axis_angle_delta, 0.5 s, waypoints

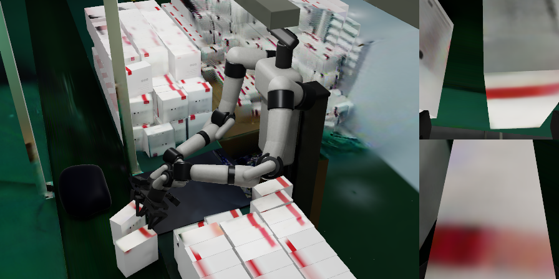R 590 74 105, 69 52 -50, 59 -81 -2, 54. L 582 189 159, 50 13 -86, -30 95 -2, 76. Camera 785 1440 1354, -28 -78 -56, -94 33 0

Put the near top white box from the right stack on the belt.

right position: 0.6 0.7 -1.6; rotation: 0.24 -0.85 -0.47 1.1; gripper: 4.2
left position: -2.2 -0.1 4.2; rotation: 0.39 0.92 0.05 2.4; gripper: 7.7
